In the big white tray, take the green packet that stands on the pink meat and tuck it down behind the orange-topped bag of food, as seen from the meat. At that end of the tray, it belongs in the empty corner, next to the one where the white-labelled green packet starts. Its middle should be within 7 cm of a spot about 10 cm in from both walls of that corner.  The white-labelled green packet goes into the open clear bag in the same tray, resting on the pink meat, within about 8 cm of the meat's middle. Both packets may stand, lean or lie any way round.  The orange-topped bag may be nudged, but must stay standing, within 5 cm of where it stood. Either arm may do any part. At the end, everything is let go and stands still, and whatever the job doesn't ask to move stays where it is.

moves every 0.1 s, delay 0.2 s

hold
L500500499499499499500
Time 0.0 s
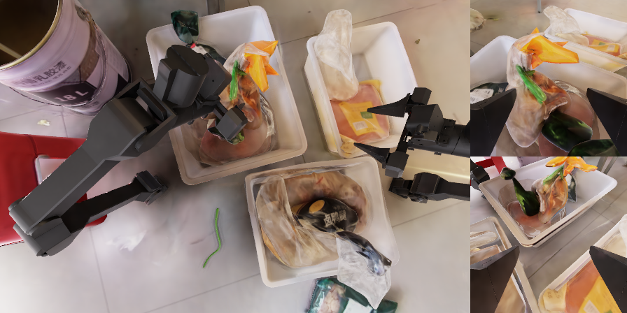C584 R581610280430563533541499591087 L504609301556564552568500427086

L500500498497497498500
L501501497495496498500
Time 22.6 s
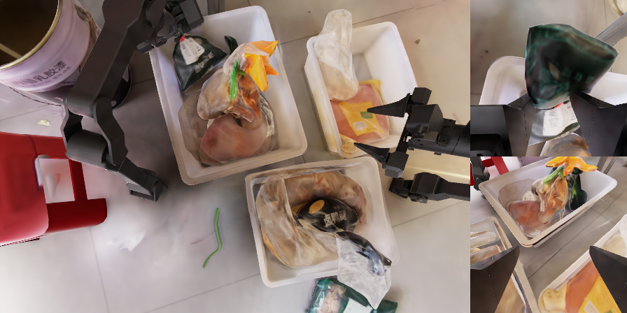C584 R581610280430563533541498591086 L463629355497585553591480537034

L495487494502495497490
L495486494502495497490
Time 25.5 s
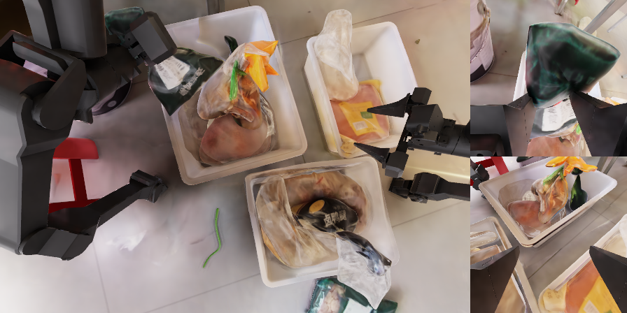C584 R581610280430563533541498591086 L459590309506569572589463528034

hold
hold
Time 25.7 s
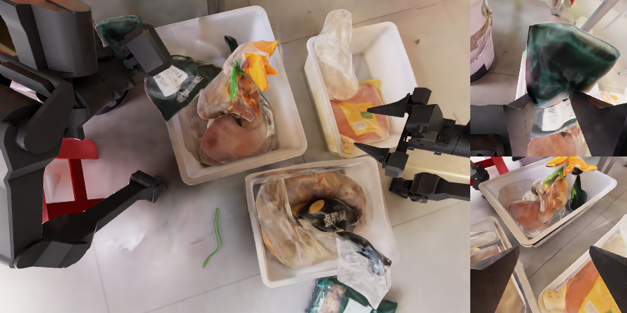C584 R581610280430563533541498591086 L459590308506569572589463528034

hold
hold
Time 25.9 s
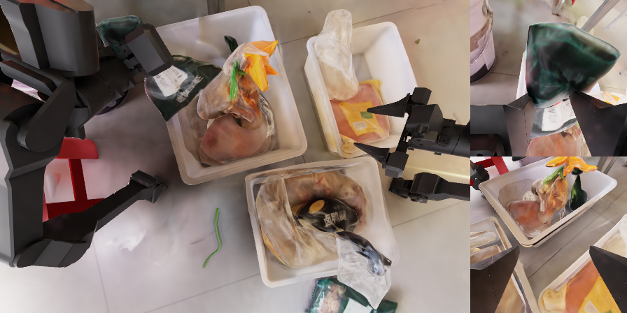C584 R581610280430563533541498591086 L459590308506570572589463528034

L511503498500506499490
L539511490500521499490
L569521478501538499490
L582526463502547498490
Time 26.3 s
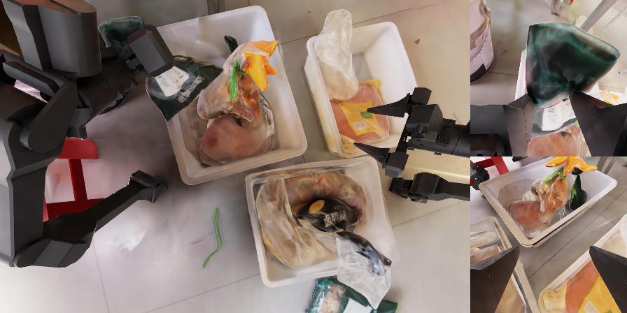C584 R581610280430563533541498591086 L464592307514569571591463519034

L573524456502544498490
L547517465501530499490
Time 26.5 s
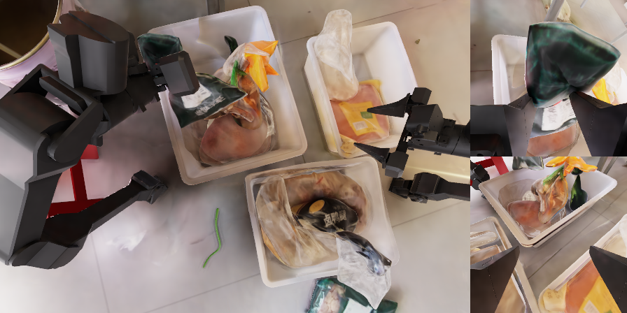C584 R581610280430563533541498591086 L477596302531569566592462496034

L519507483501513499490
L503502497
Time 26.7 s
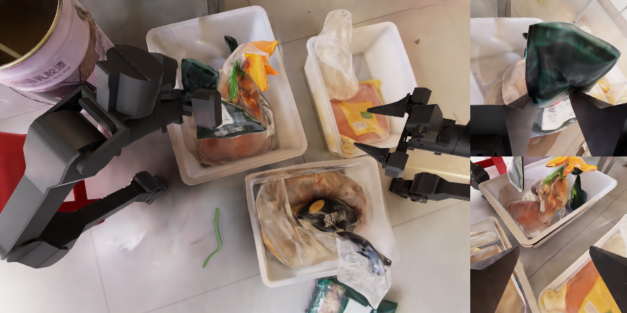C584 R581610280430563533541498591086 L490600294550567555587460469034

hold
hold
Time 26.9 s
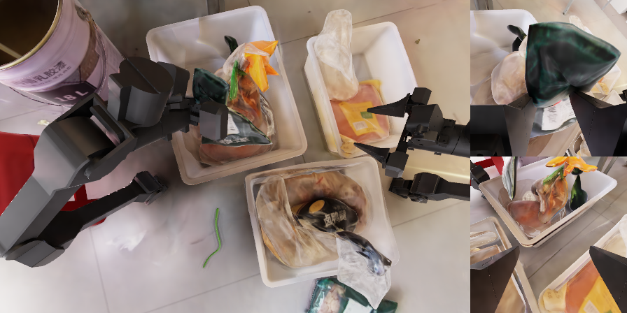C584 R581610280430563533541498591086 L493601291554567552584460464034

hold
hold
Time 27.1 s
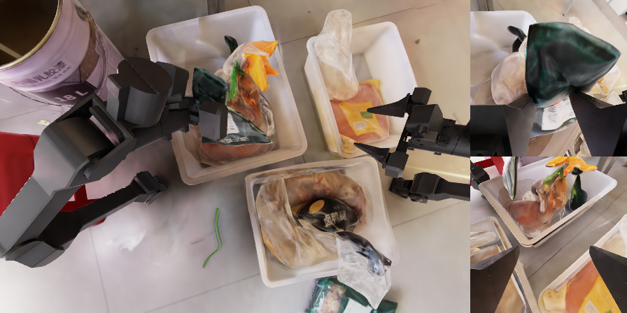C584 R581610280430563533541498591086 L493601291554566552584460464034

L501506501499500503490
L503512502498500505490
L504515502498500505490
L504513502498500504490
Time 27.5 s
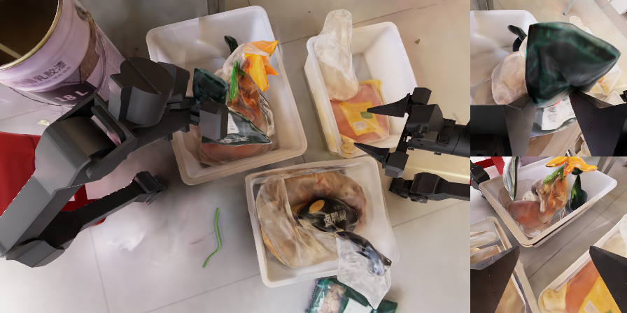C584 R581610280430563533541498591086 L493603292552569551585462464034

L504514503498500505490
L504514503498500505490
